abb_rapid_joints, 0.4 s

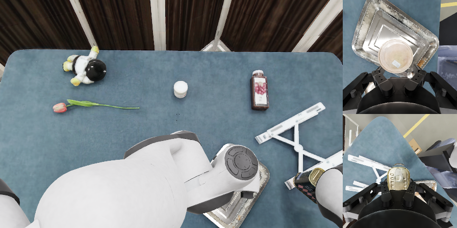R joints -19 -19 -5 -160 -3 141 60, 339 -404 179, 1 0 -100, -80 61 -1, 51. L joints -26 21 -21 -135 15 154 -12, 332 -131 54, -2 0 -100, -100 4 2, 85. Camera 236 2 843, 38 3 -93, 10 -99 1
T_ROB_R: MoveAbsJ [-19.4,-19.3,-5.5,-159.7,-2.9,140.8,59.9], vmax, fine, tool0;
T_ROB_R: g_MoveTo 50.7;
T_ROB_L: MoveAbsJ [-25.7,21.0,-21.2,-135.4,15.2,153.7,-11.7], vmax, fine, tool0;
T_ROB_L: g_MoveTo 84.7;

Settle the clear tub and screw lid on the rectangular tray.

T_ROB_R: MoveAbsJ [-19.4,-19.3,-5.4,-159.7,-2.9,140.7,59.9], vmax, fine, tool0;
T_ROB_R: g_MoveTo 10.6;
T_ROB_L: MoveAbsJ [-28.3,24.0,-19.6,-131.8,17.0,153.2,-15.0], vmax, fine, tool0;
T_ROB_L: g_MoveTo 84.9;
